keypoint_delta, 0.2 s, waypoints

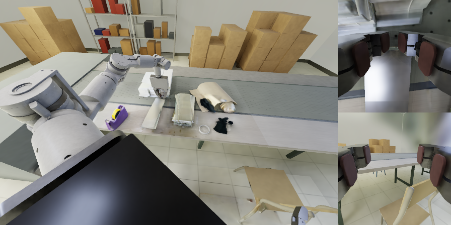R 610 616 1, 65 -13 75, 75 -1 -66, 101. L -58 759 954, 7 97 25, 97 -1 -24, 28. Base. Head 42 46. Camera 782, 1 72 69, 100 -2 0

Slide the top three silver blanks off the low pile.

R500500500500500500500500500 L500500500495500501504500499 B500500500
